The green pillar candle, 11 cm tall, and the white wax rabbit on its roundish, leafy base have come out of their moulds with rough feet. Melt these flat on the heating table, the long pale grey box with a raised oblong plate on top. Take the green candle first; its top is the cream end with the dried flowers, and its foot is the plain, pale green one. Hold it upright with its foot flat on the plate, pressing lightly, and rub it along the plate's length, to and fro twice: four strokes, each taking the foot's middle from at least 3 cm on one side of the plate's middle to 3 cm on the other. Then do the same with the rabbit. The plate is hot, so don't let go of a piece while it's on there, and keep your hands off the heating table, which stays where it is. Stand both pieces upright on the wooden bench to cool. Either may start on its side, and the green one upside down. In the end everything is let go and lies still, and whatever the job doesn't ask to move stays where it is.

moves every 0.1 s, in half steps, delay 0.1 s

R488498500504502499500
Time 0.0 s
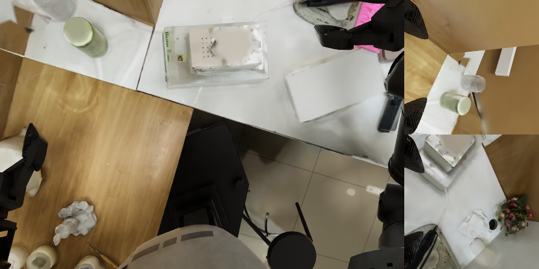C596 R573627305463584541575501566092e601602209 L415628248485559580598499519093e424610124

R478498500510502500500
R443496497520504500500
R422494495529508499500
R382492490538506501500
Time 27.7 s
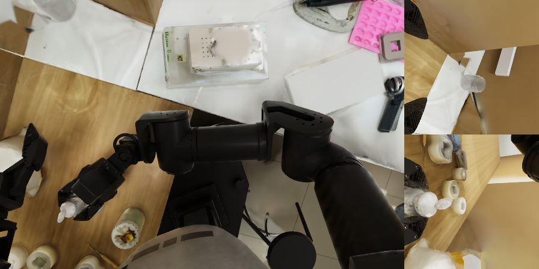C596 R431653196425528440438500578040e563610233 L415628248485559580598499519093e424610124

R566448614487548504490e625484465
R569450617489548502490e618478455
R572452614487550502490
R573454618490550500490
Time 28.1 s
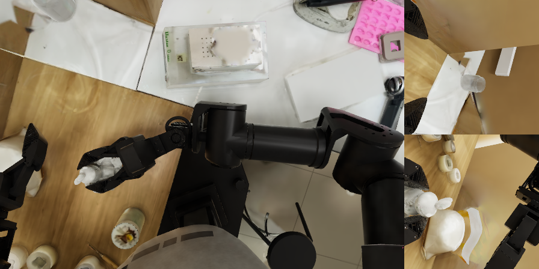C596 R445643221408523468469507595040e587605228 L415628248485559580598499519093e424610124

R578458613491550496490
R578456613493550497490
R581458609493550495490
R583460609493550493490e566442474
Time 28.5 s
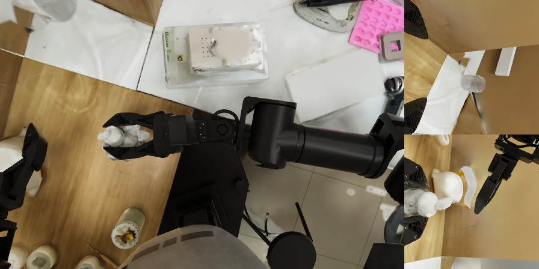C596 R461636245403526503507514599040e604594224 L415628248485559580598499519093e424610124

R583462608496550491490e557442476
R585462608498552491490
R588464606500552490490
R588466604500552490490
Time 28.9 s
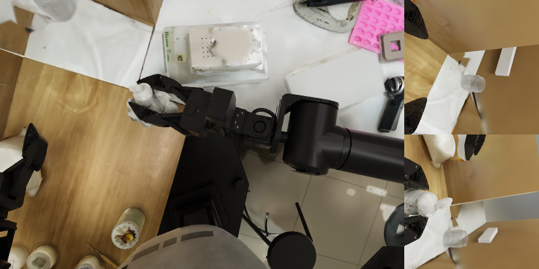C596 R479629269414533538545514588040e615582222 L415628248485559580598499519093e424610124

R589470600502552488490
R589472600503554486490
R577478586504546489490e505492495
R567482574508540491490e500510490
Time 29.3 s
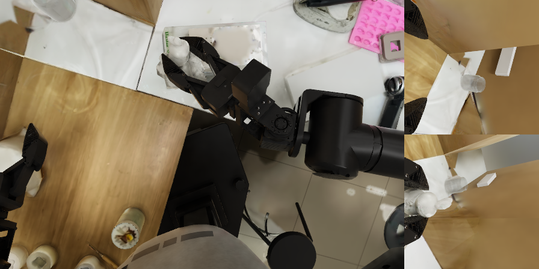C596 R495626287435539565573508568040e618575223 L415628248485559580598499519093e424610124

R554496557505532493490
R539502542503524494490
R527514532503516496490
R514522521504510499490
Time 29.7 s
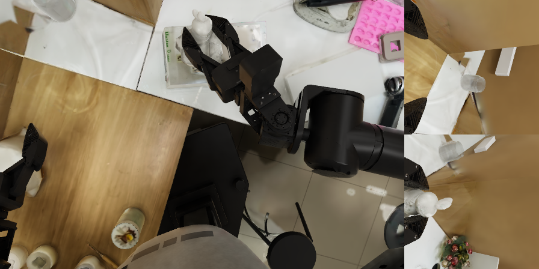C596 R506626299453540579586501551040e617578221 L415628248485559580598499519093e424610124

R508528510
R504526503
R500520500
R500516500
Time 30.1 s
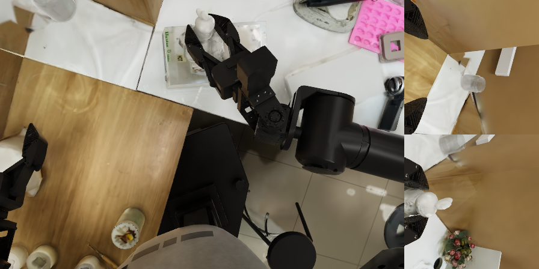C596 R508631300455540580587500549040e616581220 L415628248485559580598499519093e424610124

R500506502
R502506500
R502506498
R502506498
R502506498
R502506498
R502506498
R500506498
R500506498
R502506498
R502506498
R500506498
R500506498
R502500498
R502494498
R500494498
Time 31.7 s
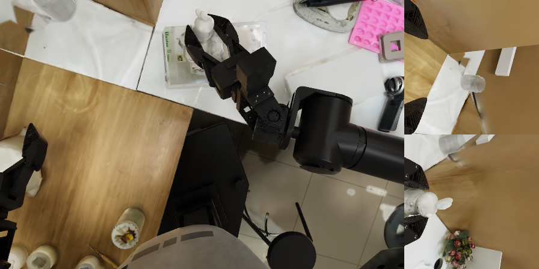C596 R507631300455539580587501549040e616582219 L415628248485559580598499519093e424610124

R498494500
R498494500
R498494500
R498494502
R498494502
R498494502
R498496502
R498496502
R498496502
R498496502
R500496500
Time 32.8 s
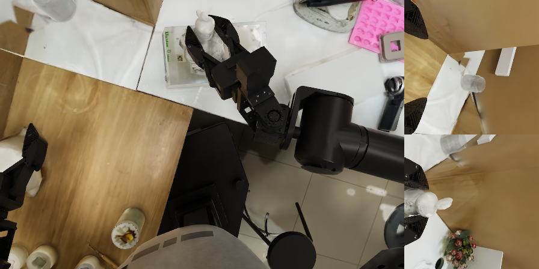C596 R508631300455540580587500549040e616582219 L415628248485559580598499519093e424610124

hold
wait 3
R500502500
R500506502
R512508502
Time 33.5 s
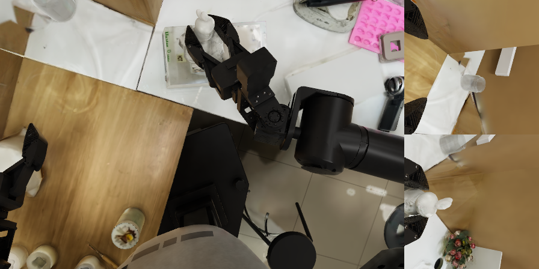C596 R507631300455539580587500549040e616580219 L415628248485559580598499519093e424610124

R524508503
R546508505
R560508505
R572510506
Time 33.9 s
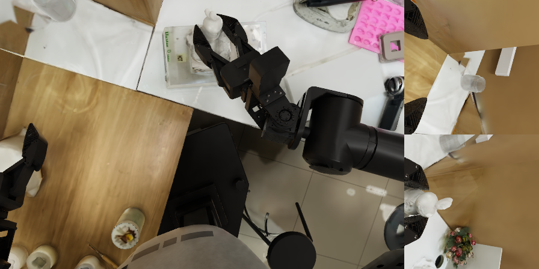C596 R515631301454538580587501549040e619573221 L415628248485559580598499519093e424610124

R575508504
R573510504
R569512503
R555514502
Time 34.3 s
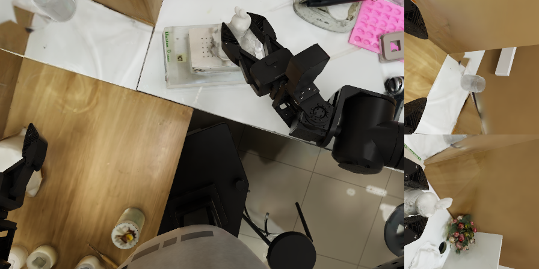C596 R527631302454538581587502549040e622558225 L415628248485559580598499519093e424610124

R541514500
R511510498
R486508497
R460506494
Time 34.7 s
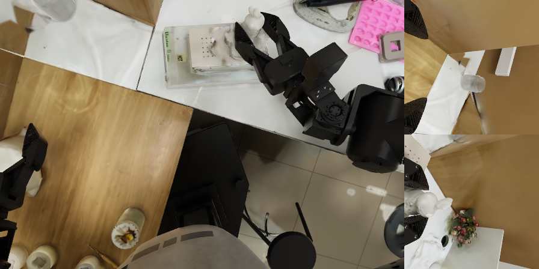C596 R532631302455539580587501549040e622553228 L415628248485559580598499519093e424610124

R447506492
R436504492
R432504493
R432504491e475600463
